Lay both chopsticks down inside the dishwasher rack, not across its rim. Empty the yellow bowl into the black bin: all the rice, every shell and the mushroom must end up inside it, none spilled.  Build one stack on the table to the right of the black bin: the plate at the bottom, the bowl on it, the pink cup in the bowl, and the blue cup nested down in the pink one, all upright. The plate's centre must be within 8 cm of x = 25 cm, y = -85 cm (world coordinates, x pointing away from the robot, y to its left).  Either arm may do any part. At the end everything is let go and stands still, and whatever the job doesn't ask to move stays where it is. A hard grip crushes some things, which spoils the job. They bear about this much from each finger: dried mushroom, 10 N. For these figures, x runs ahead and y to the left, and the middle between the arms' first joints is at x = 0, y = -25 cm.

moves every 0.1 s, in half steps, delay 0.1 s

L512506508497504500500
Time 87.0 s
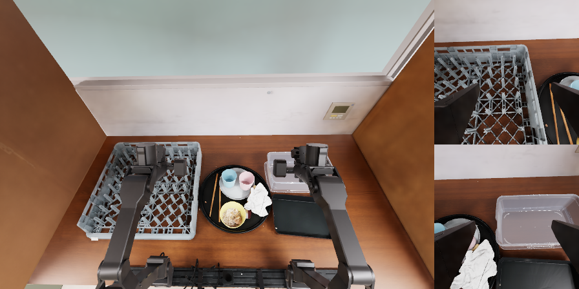C550 R572654353504566575600499495086 L447651356502564577600501497086

L544522529493514502500
L588546555487528502500
L633572568483538503500
L665594566480546506500
L686612549479550508500
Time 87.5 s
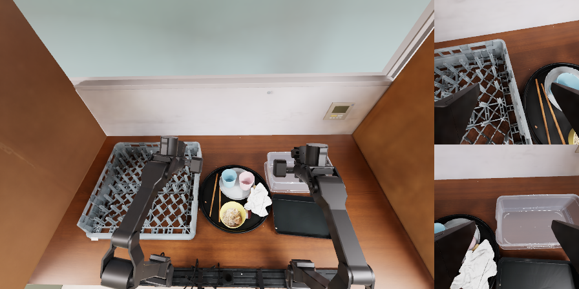C550 R572654353504566575600499495086 L467663367516572568597501476086

L689622525479548508500
L676616502482544508500
L640596490486534509500
L584560488492520506500
L534522496497508500500
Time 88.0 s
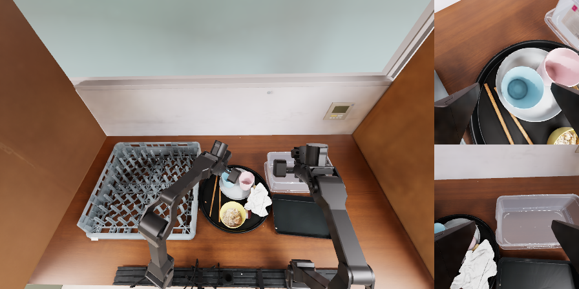C550 R572654353504566575600499495086 L508691369532583546582501442086

L504502501
hold
hold
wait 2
L503510500497512503500
L506524500495524506500
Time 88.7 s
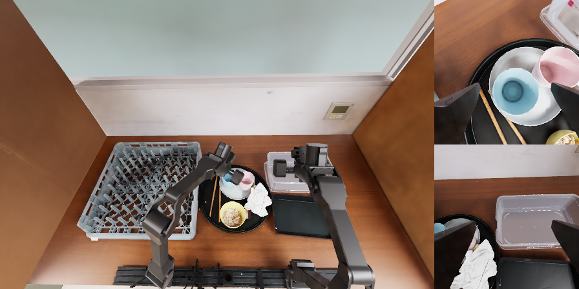C550 R572654353504566575600499495086 L510692369533583545580500440086

L503520500496522504500
L503520500496520504500
L503524500495524506500
L504524498495522506500
L501524499497514503500
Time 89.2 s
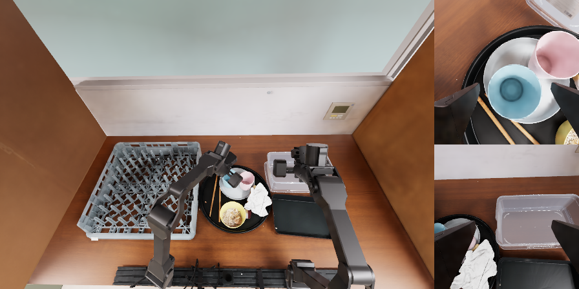C550 R572654353504566575600499495086 L511698369537586534566500425086

L501526501499510501500
L503530500499510501500
L500524500
L499516499
L499512501
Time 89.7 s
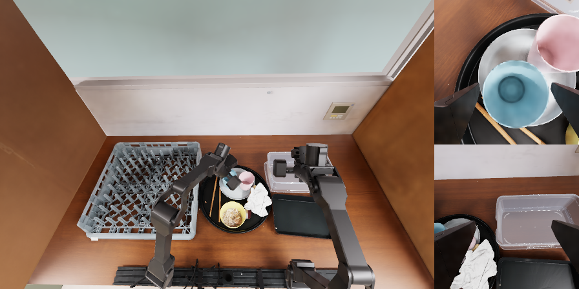C550 R572654353504566575600499495086 L512704369539587529560500420086

L500514500
L500508500500500500495
L499504499499500501495
L500502500499500501490
L500500500500500500490
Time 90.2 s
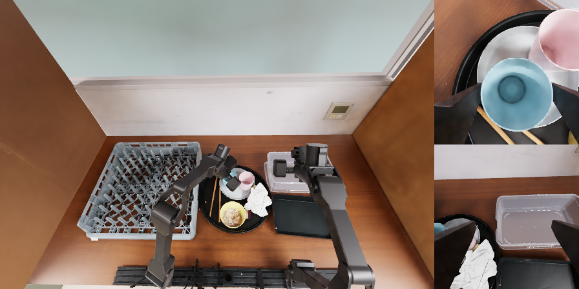C550 R572654353504566575600499495086 L512706369539587529560500420077

L500500500500498500491
L499502501500498500492
L500502500500500500493
L500500500500500500495
L500500500500500500505
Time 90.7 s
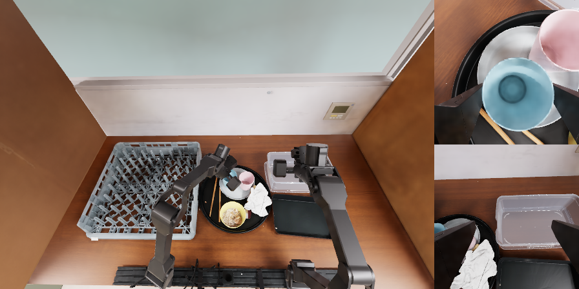C550 R572654353504566575600499495086 L512706369539587529560500420073

L500488500
L500476500
L500470500
L500468500
L500474500
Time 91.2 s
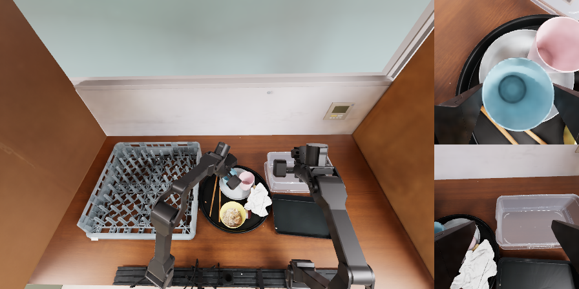C550 R572654353504566575600499495086 L512702369538588529560500420073

L501472501
L501470501
L501468501
L500468500
L500468500
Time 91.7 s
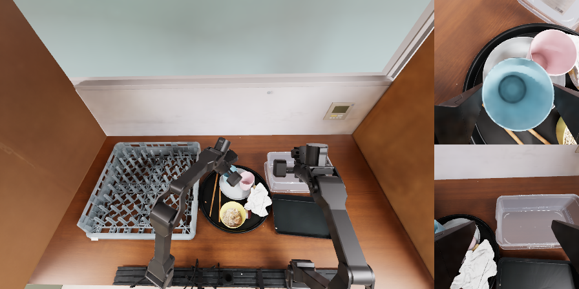C550 R572654353504566575600499495086 L512695369538588529560500420073

L500468500
L500466500
L500472500
L500474500
L500472500
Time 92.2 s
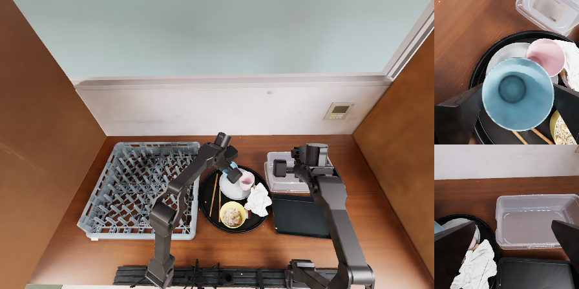C550 R572654353504566575600499495086 L512688369539588529560500420073

L500470500
L500470500
L500478500
L500492500
hold
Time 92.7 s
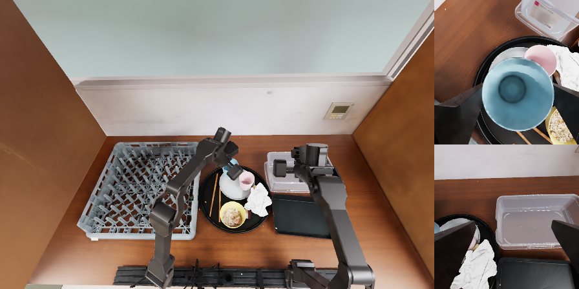C550 R572654353504566575600499495086 L512681369539587529560500420073

hold
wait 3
L513500501500502500500
L545496498500508500500
L583496492500516500500
L604498482500522500500
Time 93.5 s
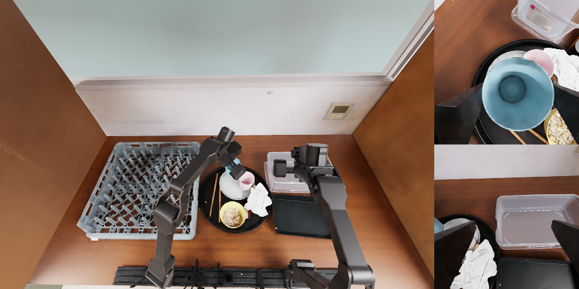C550 R572654353504566575600499495086 L518681369540587528557500418073

L597500478500520500500
L564500483500512500500
L527500492
L504500501
hold
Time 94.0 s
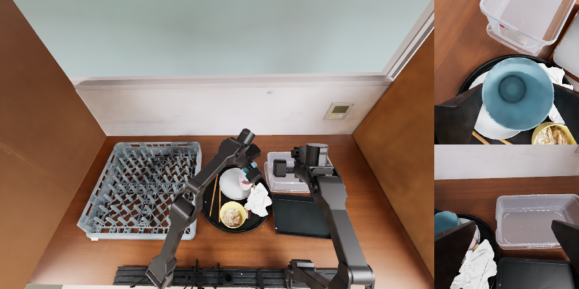C550 R572654353504566575600499495086 L534682365542588523548500412073

hold
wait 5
L500512500500502500500
L499522499
L501530499500504500500
L500522500
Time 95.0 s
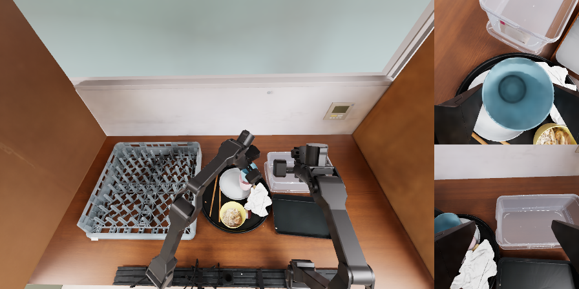C550 R572654353504566575600499495086 L534685366542588523547500412073

L500522500
L499522499
L500522500
L500522500
L501518499
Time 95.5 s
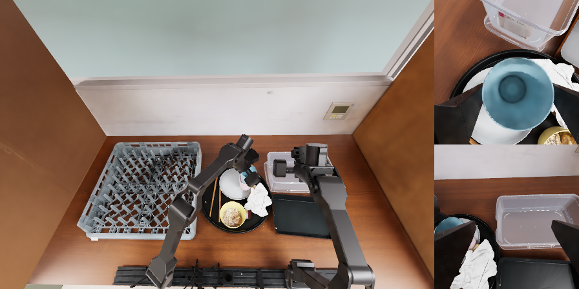C550 R572654353504566575600499495086 L534691366543588522547500412073

L499518499
L500514500
L500512500
L500512500
L500510500
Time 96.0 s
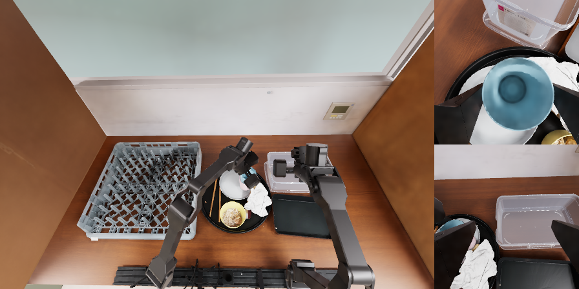C550 R572654353504566575600499495086 L534695365543588522547500412073

L500508500
L499510499
L499510499
L501508499
L501508499
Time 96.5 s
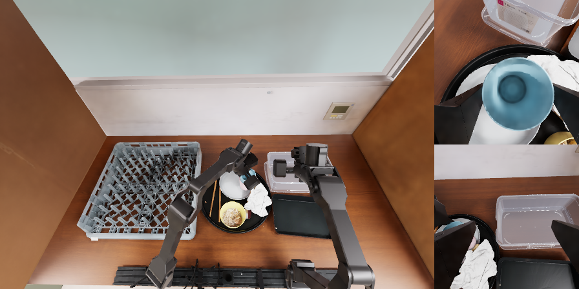C550 R572654353504566575600499495086 L534697365543588522547500412073

L500510500
L500510500
L500508500
L500510500
L500510500
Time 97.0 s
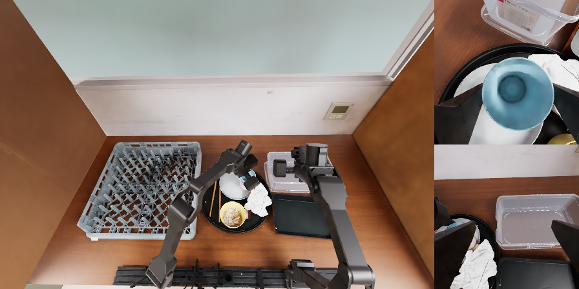C550 R572654353504566575600499495086 L534699365543588522547500412073

L500508500
L500504500500500500514
L500502500500500500514
L500500500500502500509
hold
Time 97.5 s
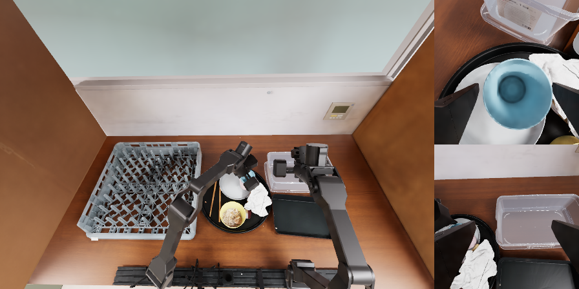C550 R572654353504566575600499495086 L534700366543588523546500411087

hold
hold
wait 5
L500512500
L500522500
L500518500
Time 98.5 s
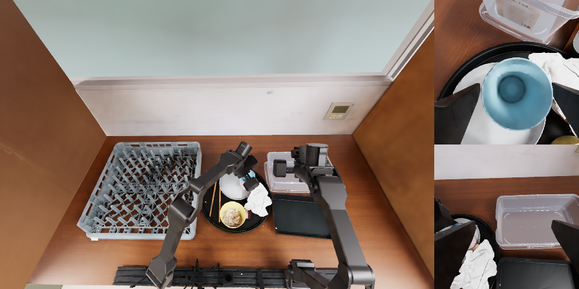C550 R572654353504566575600499495086 L534701365543588522546500411085

L500518500
L500518500
L499518499
L500510500500500500495
L500502500500500500495
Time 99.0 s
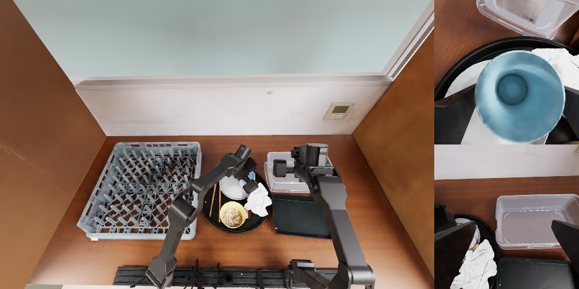C550 R572654353504566575600499495086 L534706365543588522546500411084

L500498500500500500490
L500498500501500499490
L500500500500500500490
L500500500500500500492
L500498500500500500493
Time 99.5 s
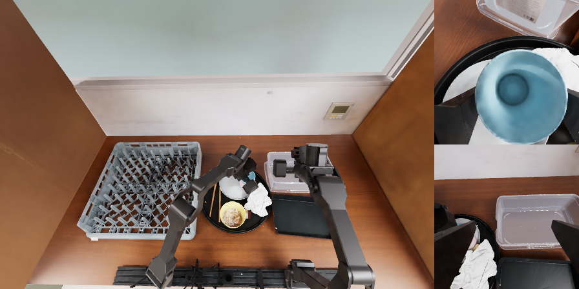C550 R572654353504566575600499495086 L534706365543588522546500411072

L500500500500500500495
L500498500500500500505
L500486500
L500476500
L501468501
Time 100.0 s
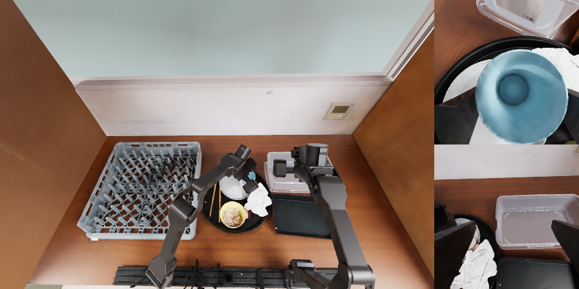C550 R572654353504566575600499495086 L534705365543588522546500411072

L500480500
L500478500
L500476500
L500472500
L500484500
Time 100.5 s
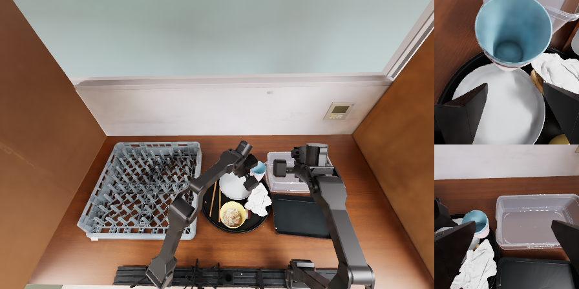C550 R572654353504566575600499495086 L534699365543588522546500411066

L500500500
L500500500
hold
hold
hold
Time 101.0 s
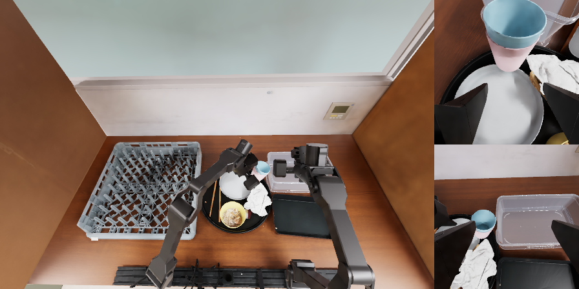C550 R572654353504566575600499495086 L534698365543588522546500411066

hold
L512500505504500496510
L522502512508500494510
L526502516511498491505
L525504515510498493500
L525504515508500494510
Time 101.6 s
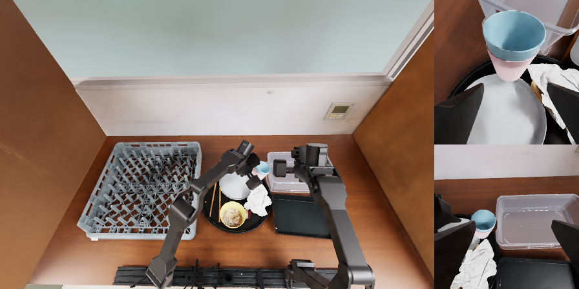C550 R572654353504566575600499495086 L538698368547584527546503411076

L526506513505500494510
L526506513505500494500
L525506515505500494500
L526504516507498495500
L523502513506498497500
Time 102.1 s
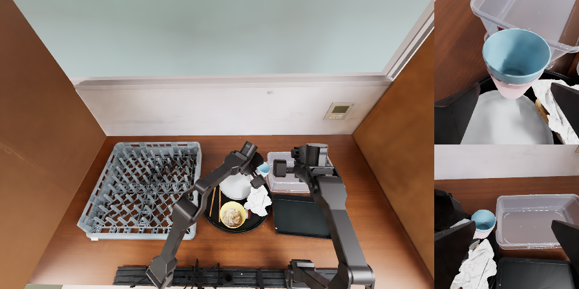C550 R572654353504566575600499495086 L544699371551580531546505411086

L523504510
L522506515
L523506513
L517504508
L510504507
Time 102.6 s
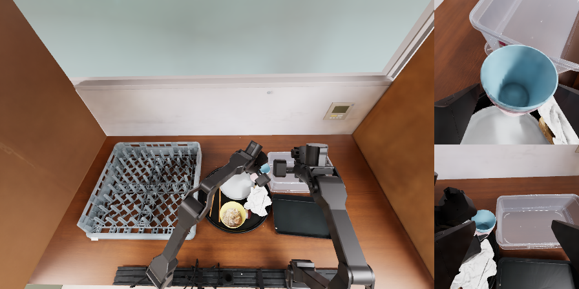C550 R572654353504566575600499495086 L550700374552579533546506412086

L510502507
L510502507
L510504507
L506504505500500500495
L501502501500500500495
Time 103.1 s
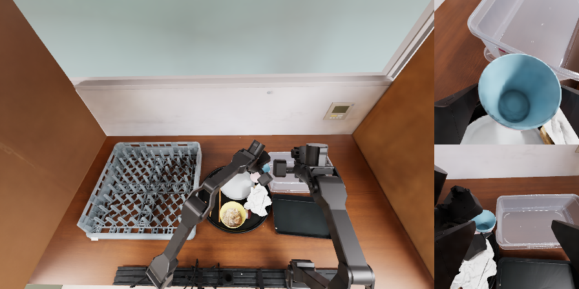C550 R572654353504566575600499495086 L553701376552579533546507412084

L500502500500500500490
L500502500500500500490
L500498500500500500490
L500500500500500500492
L500500500500500500493
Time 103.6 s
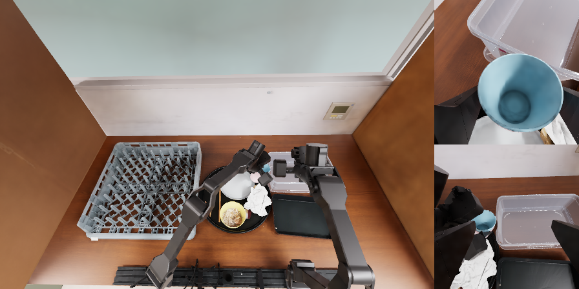C550 R572654353504566575600499495086 L553701376552579533546506412073

L500502500500500500495
L500500500500500500495
L491492498500500500505
L486480495
L481476494
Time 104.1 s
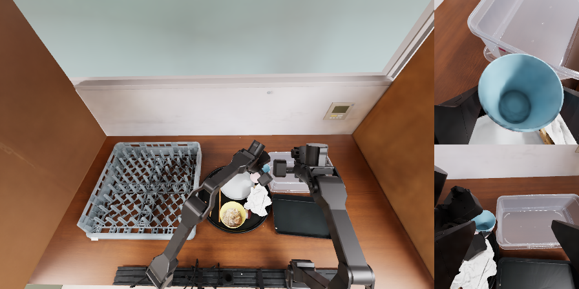C550 R572654353504566575600499495086 L552700375552579533547506412073

L481476494
L483478492
L484480494
L491490498
L497496500
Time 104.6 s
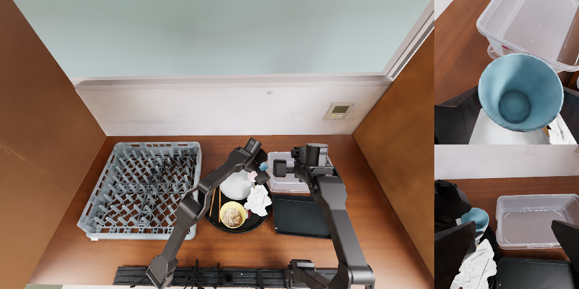C550 R572654353504566575600499495086 L548695374552579533547507412073

hold
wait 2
L492494503500498500500
L460482517500492497500
L422462531501486493500
L381446543502478489500
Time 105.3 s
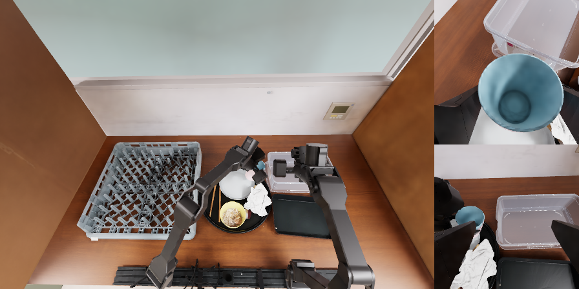C550 R572654353504566575600499495086 L543692376552578535550506413073

L352438540504472487500
L328434529507466487500
L314436516508464486500
L310442496509464484500
L312452479511464485500
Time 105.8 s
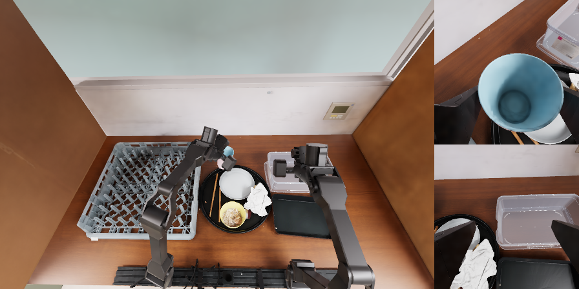C550 R572654353504566575600499495086 L502676383548570553572503430073

L326462462511464488500
L348472449511468488500
L375484444510472490500
L402492450510476493500
L429498459507482495500
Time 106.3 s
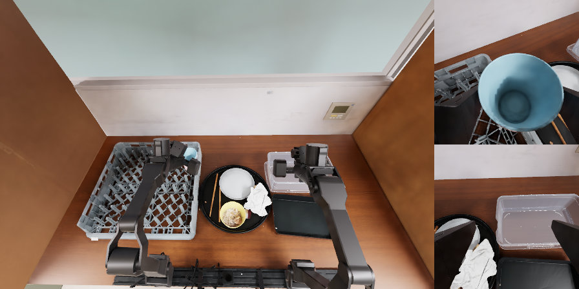C550 R572654353504566575600499495086 L463668373537560571589500454073

L459498473503490497500
L485500489
hold
hold
hold
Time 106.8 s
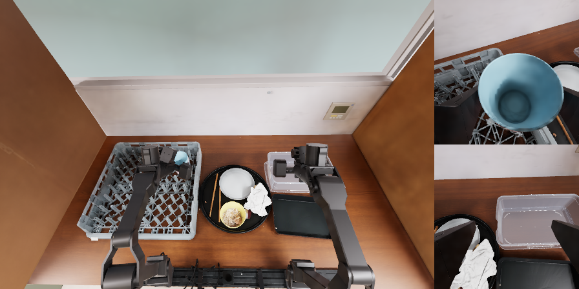C550 R572654353504566575600499495086 L456668368533558575591500459073

hold
R492506500500496500500
R466520504500488497500
R432538505498478496500
R400558500498466493500
R378574488500458492500
R357588472501450490500
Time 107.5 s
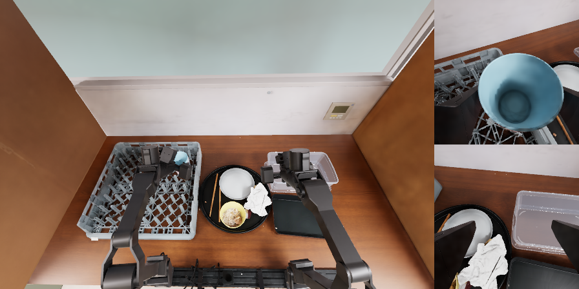C550 R556664353492567574599497514086 L456668368533558575591500459073

R349596451502444489500
R351600428502442489500
R362600408502442489500
R381596396505444488500
R402590391507448490500
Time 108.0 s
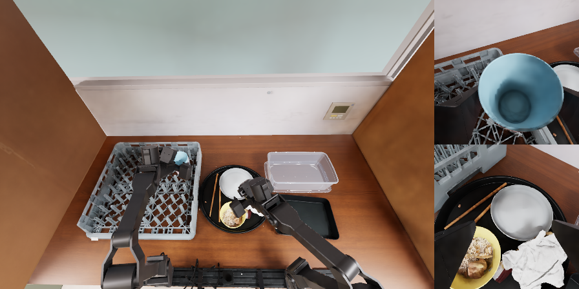C550 R521688336463568563579487559086 L456668368533558575591500459073

R426578394507452493500
R448564406505460494500
R467546429504470496500
R483526457503482497500
R494508483501494499500
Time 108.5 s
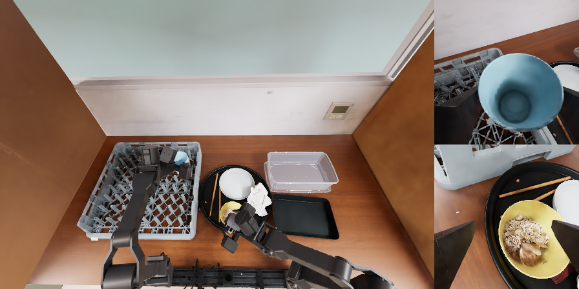C550 R507705313447568550553480582086 L456668368533558575591500459073

hold
hold
hold
hold
R497502503500500503492
R496510502500500500492
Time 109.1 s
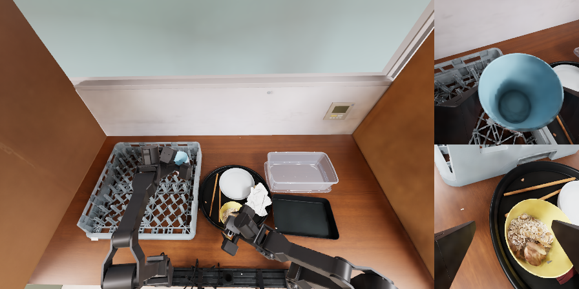C550 R507705312447568550552479583082 L456668368533558575591500459073

R494514500500500500485
R494514500500500500485
R496514502500500500485
R494514500500500500485
R496522499500500500492
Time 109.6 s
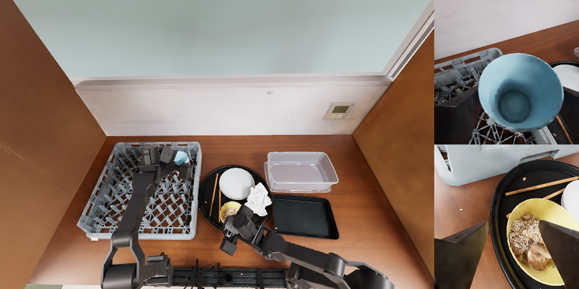C550 R505708313446568550552480583048 L456668368533558575591500459073

R497528500499500499485
R497526500499500499485
R500520500500500500485
R500516500
R501514499500500500494
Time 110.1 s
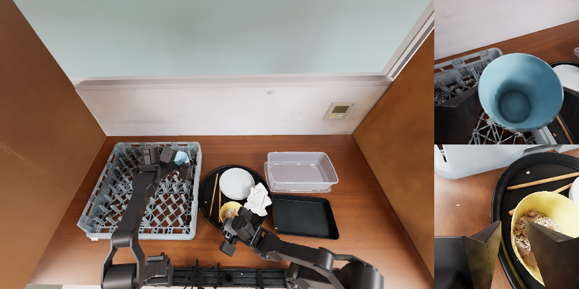C550 R505713313447568550552480583023 L456668368533558575591500459073

R500508500500500500489
R501504499499500499486
R501502499499500499493
hold
hold
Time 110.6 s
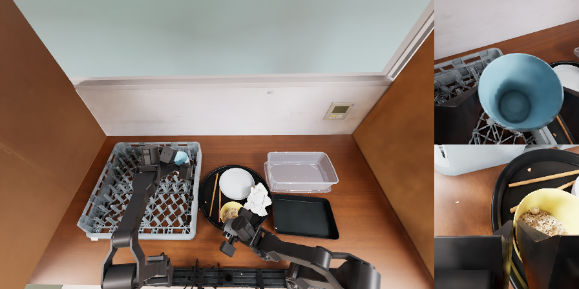C550 R505714313447568550552480583002 L456668368533558575591500459073

hold
R500488500
R500478500
R500470500
R500478500
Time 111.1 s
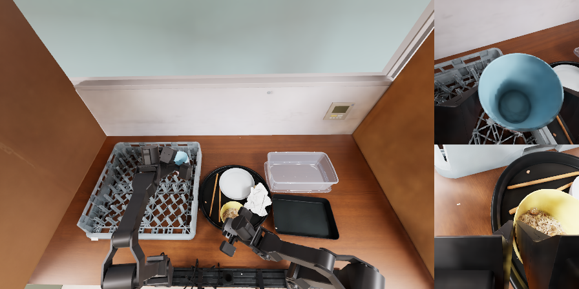C550 R505712312447569550552480583002 L456668368533558575591500459073

R503480497
R508476494
R510472493
R510472493
R508470491
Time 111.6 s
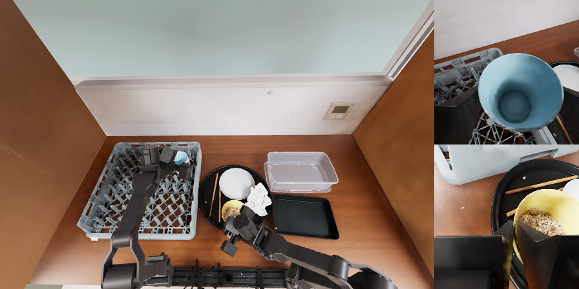C550 R506706311447569550552480583002 L456668368533558575591500459073

R507474493
R507476493
R510474493
R512472490
R511472491
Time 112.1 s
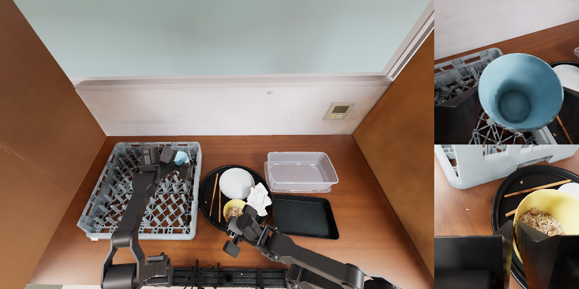C550 R509700310447569550552480583002 L456668368533558575591500459073

R511474491
R510478493
R510476493
R511476491
R511474491
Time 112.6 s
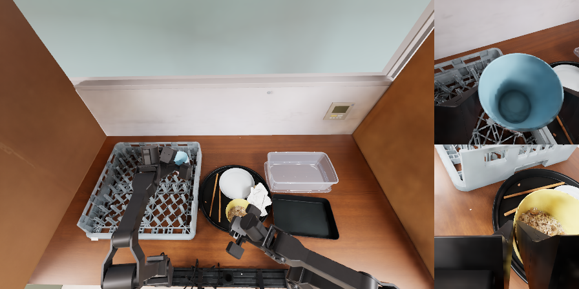C550 R511694308447569550552480583002 L456668368533558575591500459073

R507484495
R501492499
hold
hold
hold
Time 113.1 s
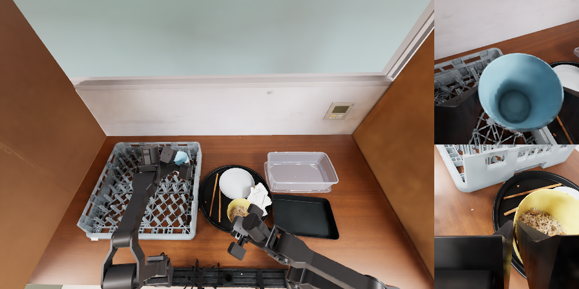C550 R512691307447569550552480583002 L456668368533558575591500459073

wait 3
R502500504500502503498
R510500512499508504498
R522502523498514509498
R533500536498522514498
R541502544496528519498
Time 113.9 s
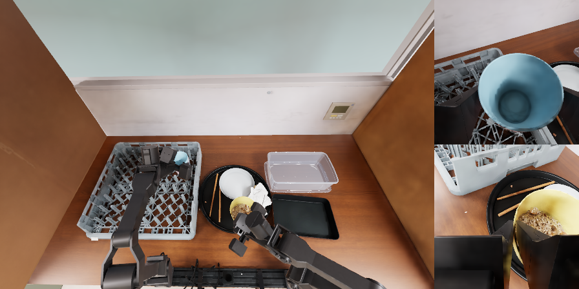C550 R515691310448566553559483579002 L456668368533558575591500459073

R553500549497534521498
R566498553498538526498
R576498554501540528498
R583498552503544530498
R591496546505546530498
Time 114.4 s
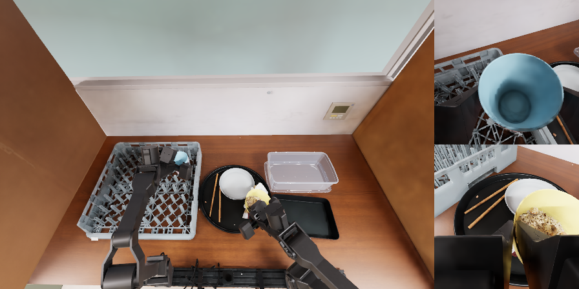C550 R530690323455556569583499555002 L456668368533558575591500459073

R598496539508546529498
R603496533510544528498
R603494524514542526498
R603494516514542524498
R596496505516540521498
